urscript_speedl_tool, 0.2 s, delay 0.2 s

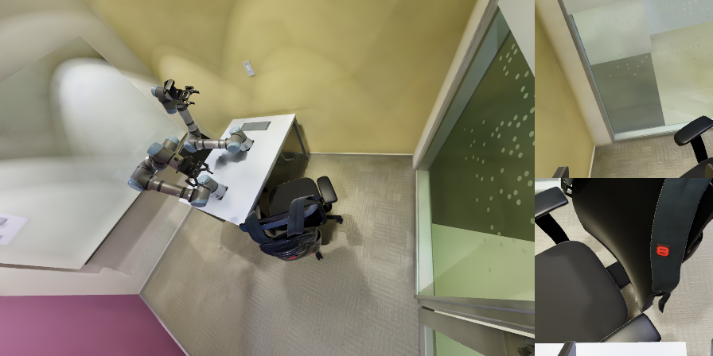R -624 553 524, 45 87 -22, -43 -1 -90, 87. L -670 317 1068, 88 42 -24, -36 24 -90, 87. Camera 978, -34 74 58, 91 42 0

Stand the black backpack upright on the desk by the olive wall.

speedl(in_tool([0.000, 0.000, 0.000, 0.00, 0.00, 0.00]), a=5) # right
rq_move(0) # right
speedl(in_tool([-0.045, -0.007, -0.221, -0.05, 0.35, -0.11]), a=5) # left
rq_move(1) # left
